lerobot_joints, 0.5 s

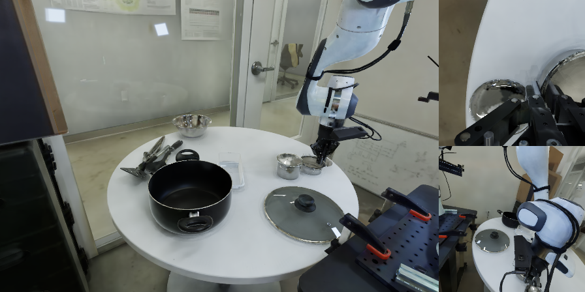R joints -2 50 -22 -114 44 156 -44, 497 -267 30, 0 0 -100, 25 97 0, 11. Camera 42 555 515, 73 -51 -45, -56 -83 3
{"j1.pos": -2.2, "j2.pos": 49.9, "j3.pos": -22.0, "j4.pos": -114.1, "j5.pos": 43.7, "j6.pos": 156.0, "j7.pos": -43.7, "grip.pos": 12}

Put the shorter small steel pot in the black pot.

{"j1.pos": 1.9, "j2.pos": 41.0, "j3.pos": -26.7, "j4.pos": -120.9, "j5.pos": 40.1, "j6.pos": 153.5, "j7.pos": -41.6, "grip.pos": 0}
